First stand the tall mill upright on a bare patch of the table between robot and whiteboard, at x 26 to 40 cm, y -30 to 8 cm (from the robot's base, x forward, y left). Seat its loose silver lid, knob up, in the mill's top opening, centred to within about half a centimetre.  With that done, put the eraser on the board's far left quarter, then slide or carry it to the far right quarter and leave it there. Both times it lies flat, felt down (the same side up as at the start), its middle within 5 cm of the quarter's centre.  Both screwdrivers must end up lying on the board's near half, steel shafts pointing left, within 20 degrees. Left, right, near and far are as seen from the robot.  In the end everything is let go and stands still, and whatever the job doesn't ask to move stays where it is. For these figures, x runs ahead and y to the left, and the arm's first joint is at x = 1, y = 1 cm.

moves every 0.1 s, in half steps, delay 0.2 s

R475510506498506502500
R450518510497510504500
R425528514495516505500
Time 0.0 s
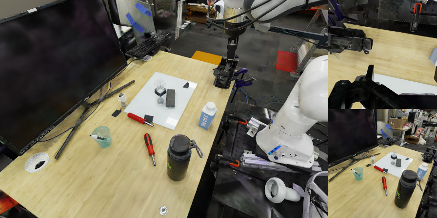C547 R571597416521597515470521407087e651510335

R410534516495518507500
R402536518495520507500
R401536520493522505500
R401534520493522505500
R401534520495522507500
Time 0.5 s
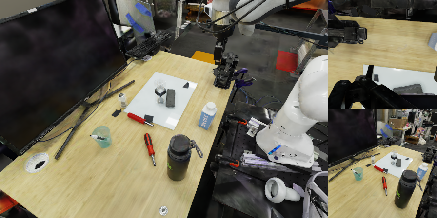C547 R559602418518598512462518409087e642506341

R401534520495522507500
R402534518495522507500
R404534518495522507500
R404534518495522507500
R404534518495522507500
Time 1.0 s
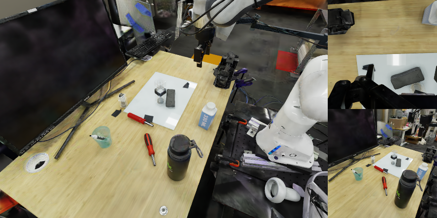C547 R543608421514599507451513414087e626502351

R404536518497522508500
R401536520497520508500
R402536518497520508500
R404536518497522508500
R404538518497522508500
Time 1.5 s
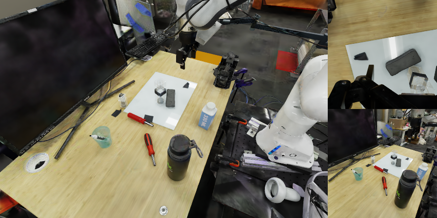C547 R527613424510599504441509420087e612502359

R403538520497522508500
R404538518497522508500
R429528515497516506500
R435528514497516506500
R441524513497514506500
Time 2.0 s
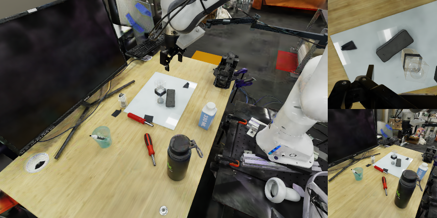C547 R511619427505600502431505427087e600505365

R443522511497514506500
R454520507499512504500
R465524502499510504500
R474528500499510504500
R482530499497508504500
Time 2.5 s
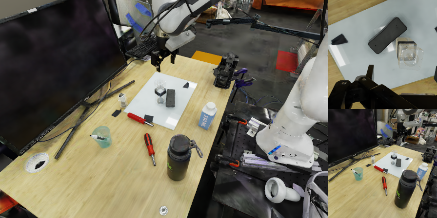C547 R502622430503600501427503432087e592508369

R484528499497508504500
R486526500497508504500
R486524500500508502500
R488524500500508502500
R488522500500506502500
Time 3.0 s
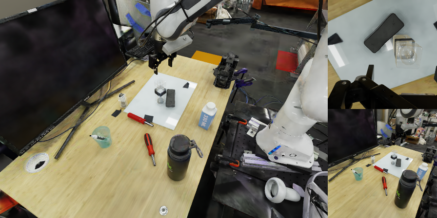C547 R500627430501600500425501434087e589510370

R490516498498506502500
R492512499
R492508497
R494506497
R494506497
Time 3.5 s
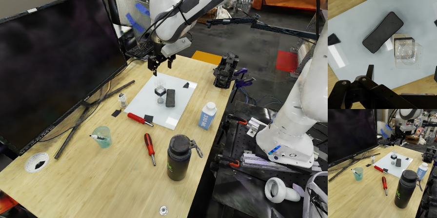C547 R499629430501600500424501435087e588510371

R494506497
R496506499
R496504499
hold
hold
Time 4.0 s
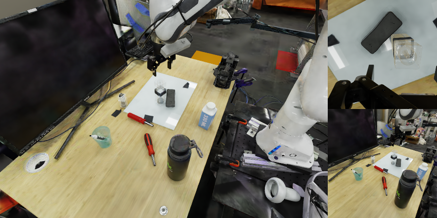C547 R498629430501600500423500436087e588511371

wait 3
R495518491502498500491
R489538482502498500491
R491538482500498500493
R495548483
R500546488
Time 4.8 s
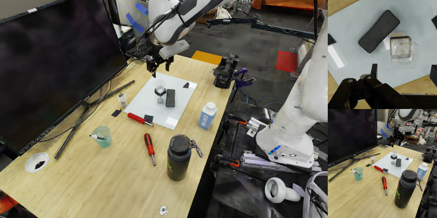C547 R496632429500600500423500436078e586511372

R504544490
R505532493
R507528493
R509524493
R509522493
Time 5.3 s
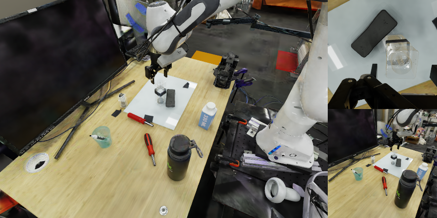C547 R494639428500600500423500436078e582514373

R511522494
R511522494
R511522494
R511522494
R511516494
